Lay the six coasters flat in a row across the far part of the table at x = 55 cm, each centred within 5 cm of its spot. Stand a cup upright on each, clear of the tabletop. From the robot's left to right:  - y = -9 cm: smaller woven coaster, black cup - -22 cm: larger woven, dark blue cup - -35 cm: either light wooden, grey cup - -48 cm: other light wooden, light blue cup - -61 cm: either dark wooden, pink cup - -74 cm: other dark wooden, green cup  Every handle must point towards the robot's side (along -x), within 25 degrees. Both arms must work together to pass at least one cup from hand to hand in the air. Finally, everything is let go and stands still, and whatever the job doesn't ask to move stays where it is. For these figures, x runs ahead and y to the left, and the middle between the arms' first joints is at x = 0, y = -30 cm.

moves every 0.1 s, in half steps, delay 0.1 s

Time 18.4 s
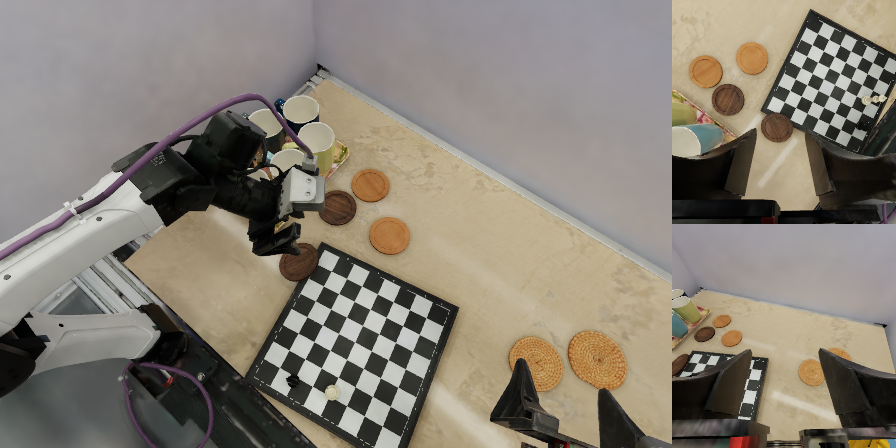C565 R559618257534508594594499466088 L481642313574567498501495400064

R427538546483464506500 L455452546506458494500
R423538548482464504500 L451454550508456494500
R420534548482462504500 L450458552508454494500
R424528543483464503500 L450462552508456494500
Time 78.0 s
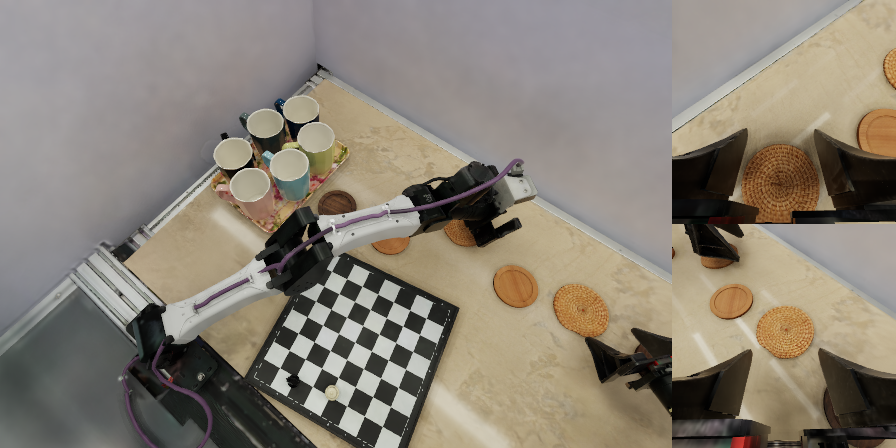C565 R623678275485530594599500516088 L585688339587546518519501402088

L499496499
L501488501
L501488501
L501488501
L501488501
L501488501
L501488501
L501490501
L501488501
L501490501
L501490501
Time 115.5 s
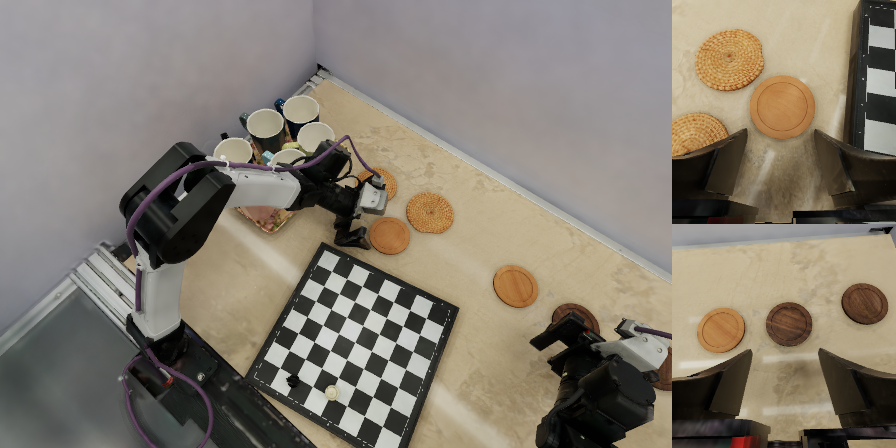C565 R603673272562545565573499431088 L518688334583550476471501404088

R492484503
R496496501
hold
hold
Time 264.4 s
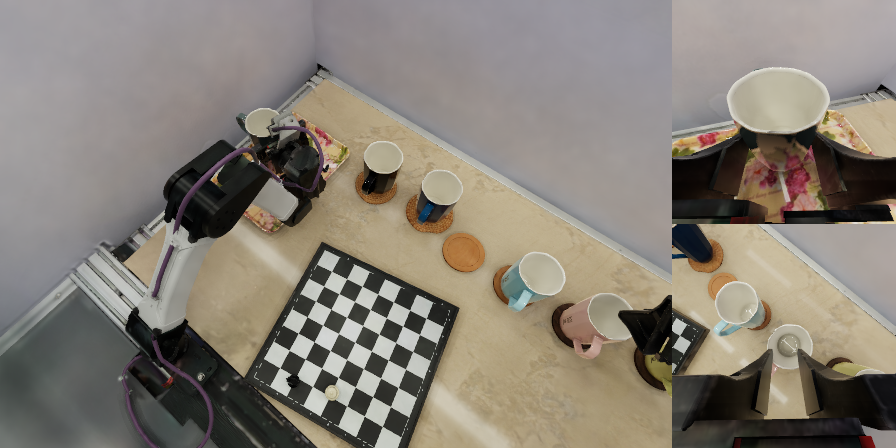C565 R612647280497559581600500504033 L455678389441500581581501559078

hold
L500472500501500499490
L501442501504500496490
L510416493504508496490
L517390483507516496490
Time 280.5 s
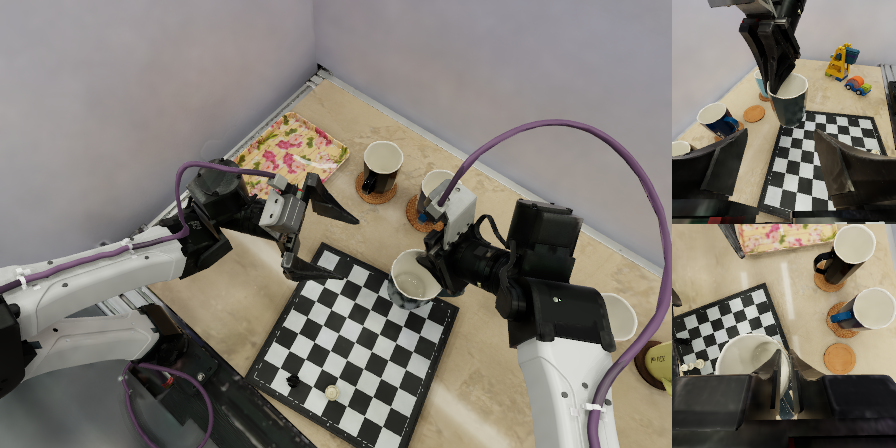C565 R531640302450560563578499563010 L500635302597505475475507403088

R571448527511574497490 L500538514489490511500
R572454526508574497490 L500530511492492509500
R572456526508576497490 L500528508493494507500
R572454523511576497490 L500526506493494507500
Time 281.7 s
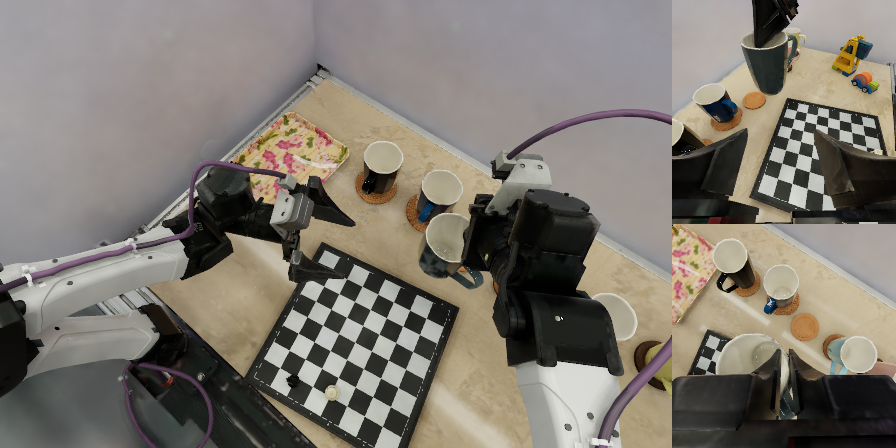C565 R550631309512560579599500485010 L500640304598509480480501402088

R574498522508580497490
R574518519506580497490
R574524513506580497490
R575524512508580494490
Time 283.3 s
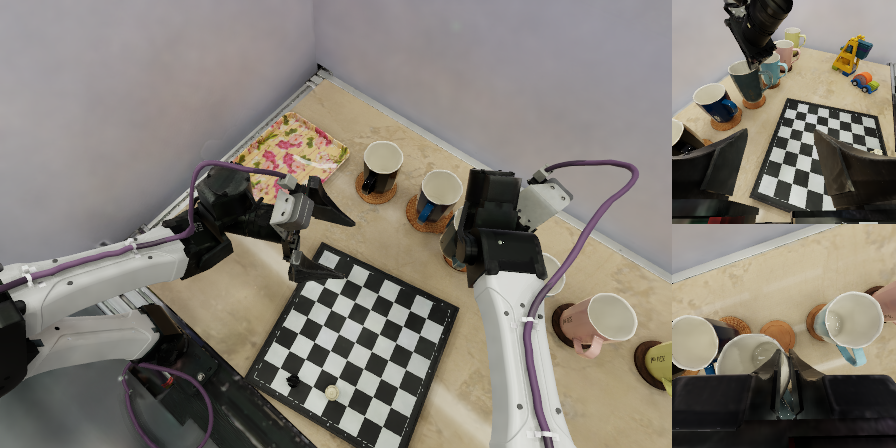C565 R568657316562567541554501416010 L500640304598509480480501402088

R538502492504528479490
R537502494504526479490
R538498492504526479490
R535488493505524480490
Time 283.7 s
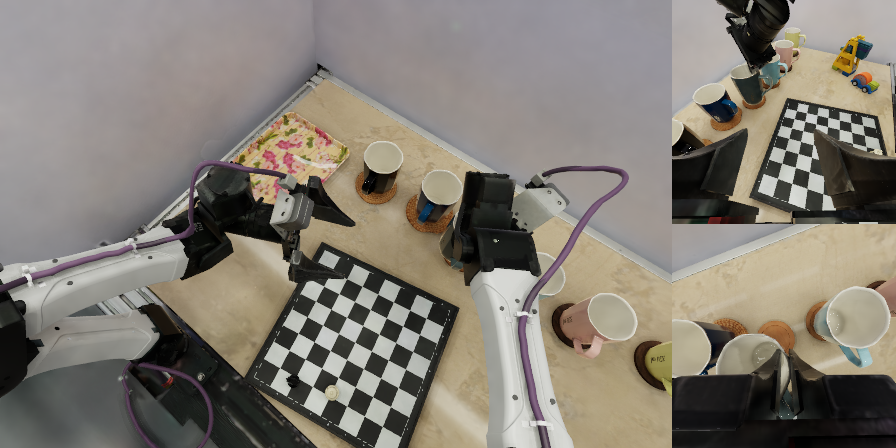C565 R568661316563567538552500414010 L500640304598509480480501402088

R535482493507522479490
R535476493507522479490
R535474493507520479490
R535474493507520479490
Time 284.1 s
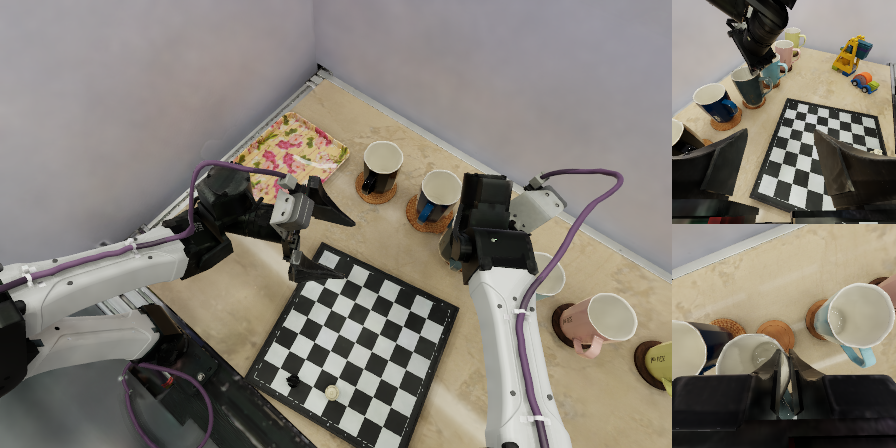C565 R568662316564568537551500414010 L500640304598509480480501402088

R535474493507520479490
R534474494507520479490
R531476494505516480490
R527478495504514482490
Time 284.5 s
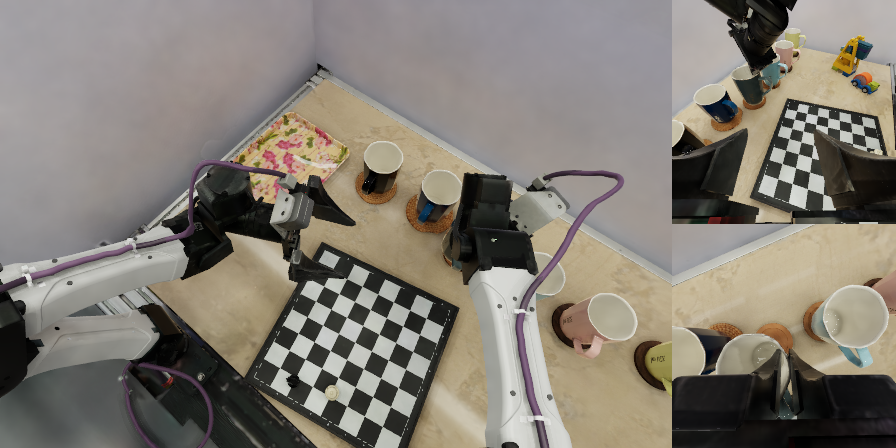C565 R570661315567565535547499412010 L500640304598509480480501402088

R520482497503510486490
R516488496501508487490
R510492498500504492490
R506494500
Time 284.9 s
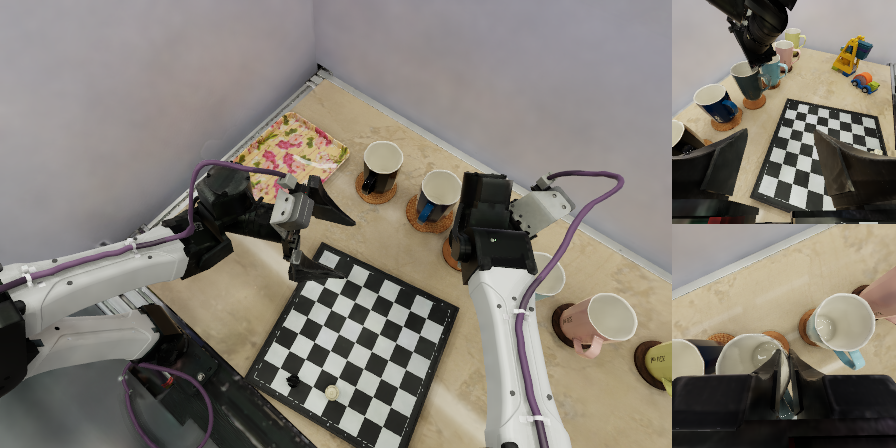C565 R572659315572560533543498410010 L500640304598509480480501402088

hold
hold
hold
hold
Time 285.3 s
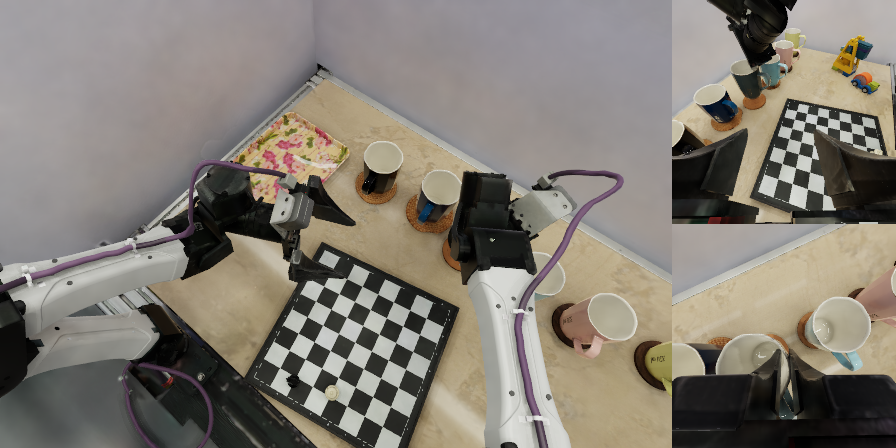C565 R573658315573559533543498410010 L500640304598509480480501402088

hold
R499504499
R499506499
R499506499
R499506499
R499506499
R499504499
R499504499
R499504499
R499516499
R499528499
R499542499
R499550499
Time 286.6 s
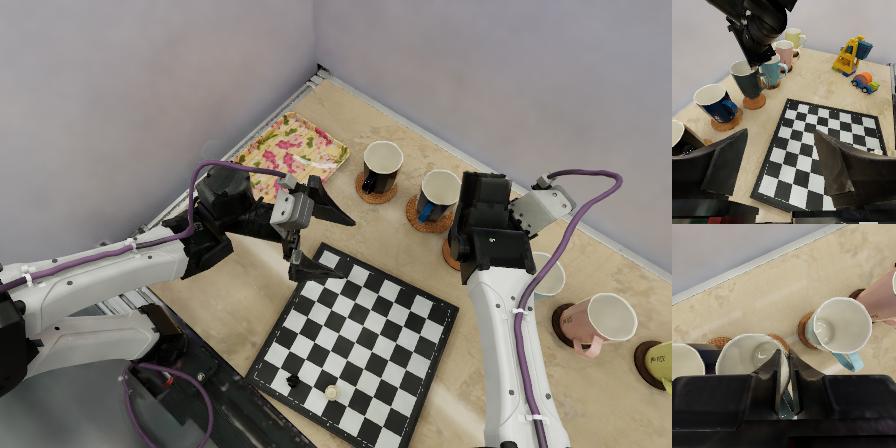C565 R573661315573559533543497410010 L500640304598509480480501402088

R499546499
R499538504
R499526504
R499516504
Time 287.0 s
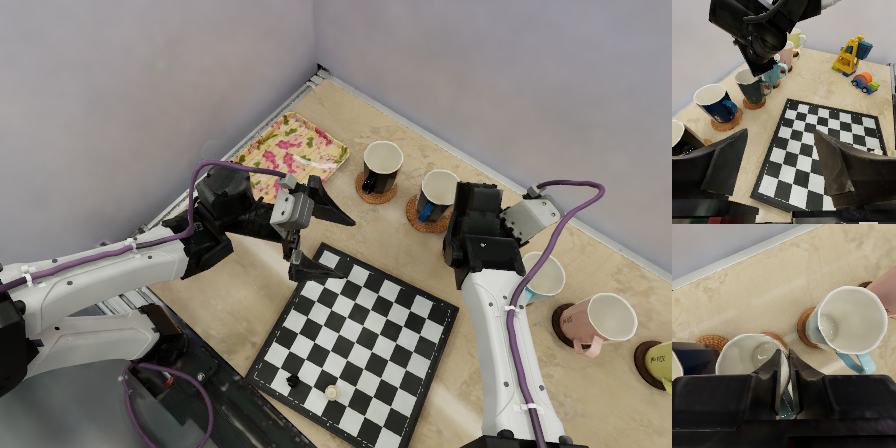C565 R573667315573560532543496410010 L500640304598509480480501402088

R499510501
R499510499
R497508497500500503524
R499506496500500503524
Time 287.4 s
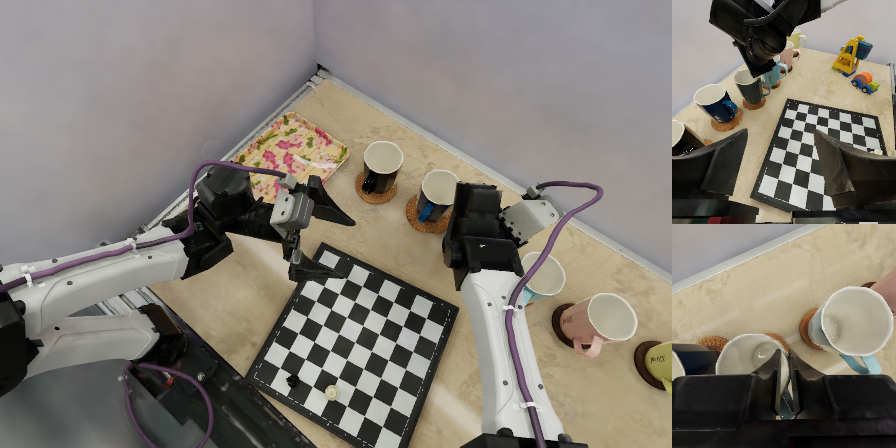C565 R573667316573559533543497410011 L500640304598509480480501402088

R499472496500500503522
R497442489
R493406473494494503517
R487390456493490501517
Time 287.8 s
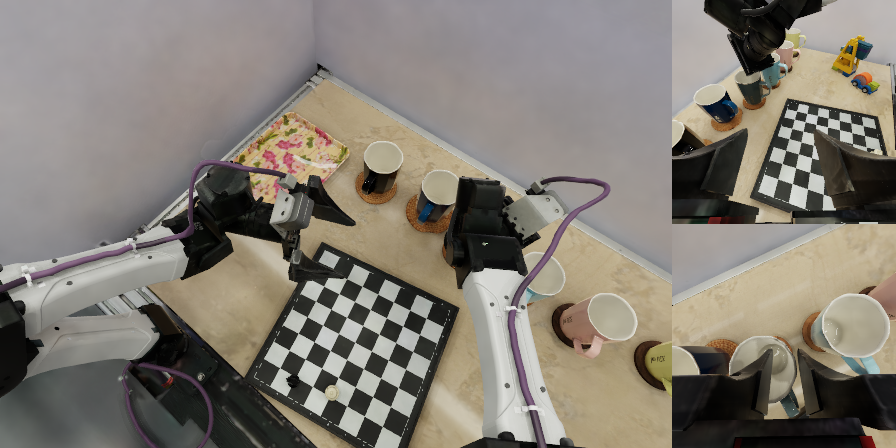C565 R573658319574556537543503410038 L500640304598509480480501402088

R484428437486486503540
R481446434486484503539
R480466444489484506530
R480488455489484506509
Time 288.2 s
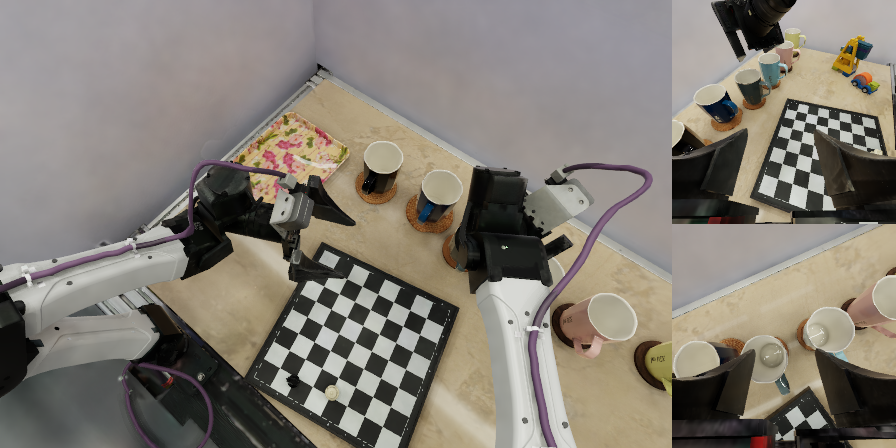C565 R572647312573556538546501411087 L500640304598509480480501402088

R481500468492484506500
R483504469492484506500
R481496471494486506500
R484484473497486506500
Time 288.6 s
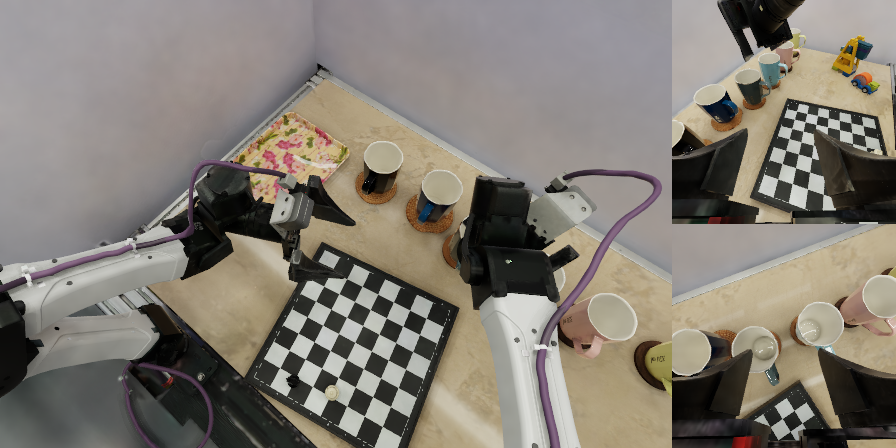C565 R571648309571558540550498413087 L500640304598509480480501402088

R486482478499488504500
R487488482497490506500
R489496486497492506500
R489502486494492506500
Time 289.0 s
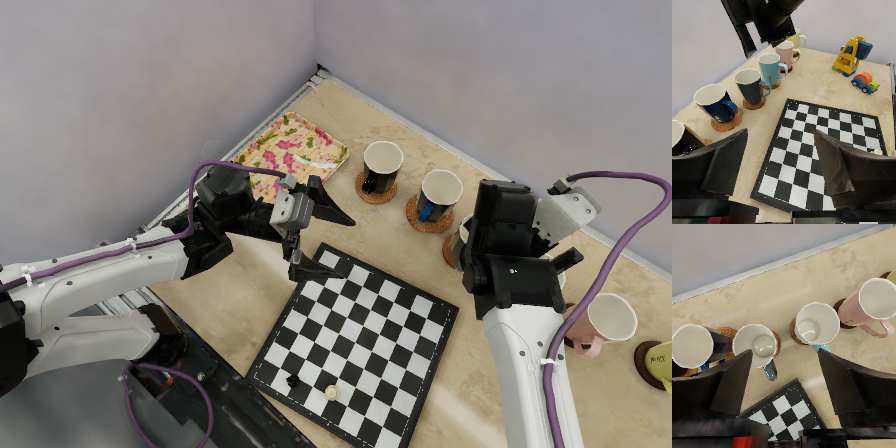C565 R571645308571557542552499414087 L500640304598509480480501402088

R489504486494494506500
R490504485494494506500
R490502485494494506500
R494500486496496504500
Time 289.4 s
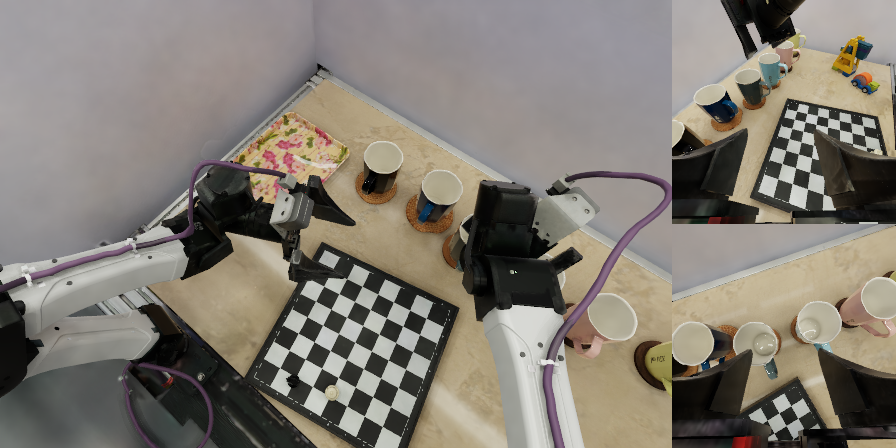C565 R570646307569558543554499416087 L500640304598509480480501402088

R497500489
R500504492
R501508496
R503508497
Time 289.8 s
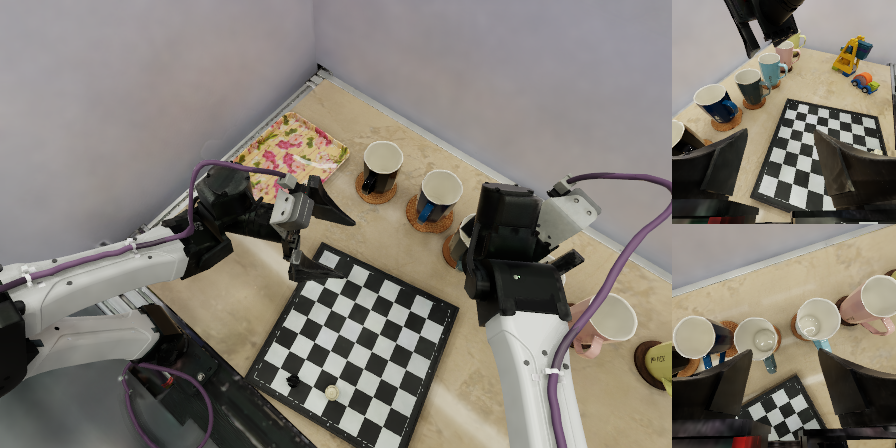C565 R569645306567559544555500416087 L500640304598509480480501402088

R503504500
R503504500
R504502501
R503502503
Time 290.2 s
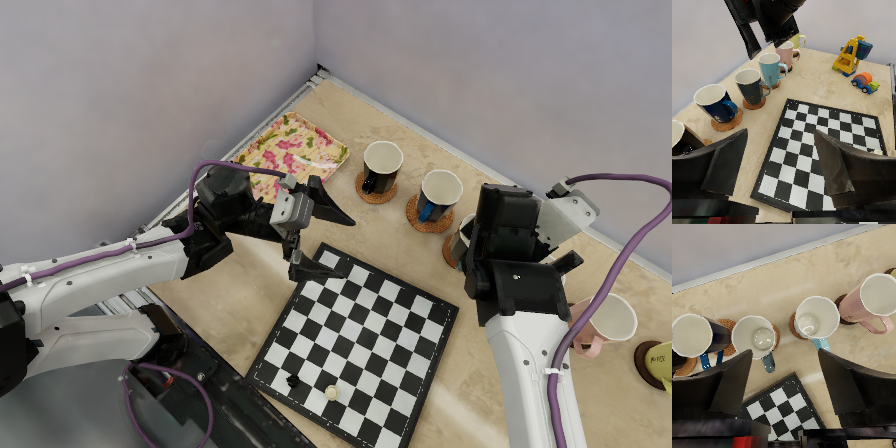C565 R569645306567560544555499416087 L500640304598509480480501402088

R503502503
R503502503
R503502503
R503502503
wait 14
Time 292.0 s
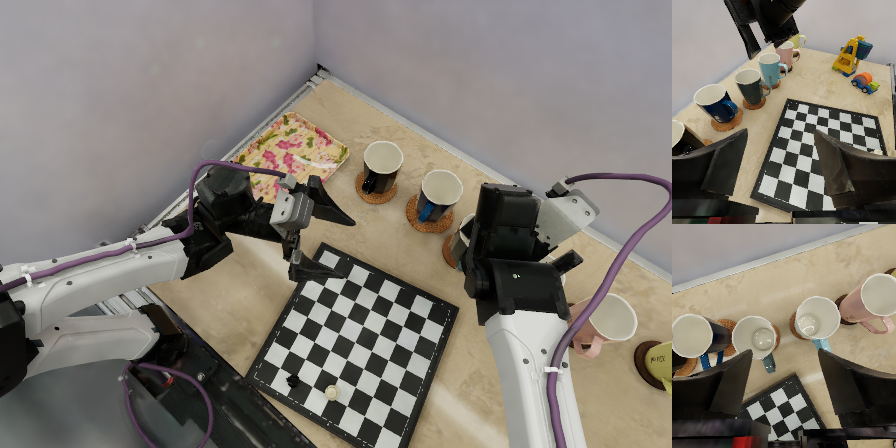C565 R569646306567560543555499416087 L500640304598509480480501402088

hold
hold
hold
hold
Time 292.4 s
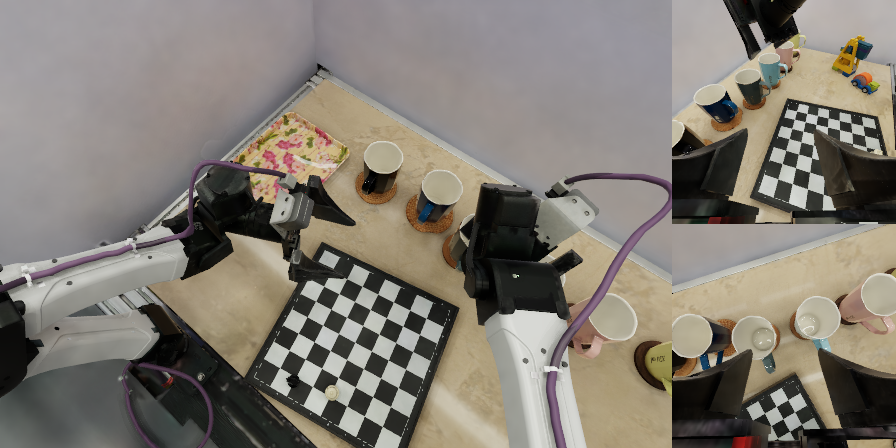C565 R569646306567560543555499416087 L500640304598509480480501402088

done
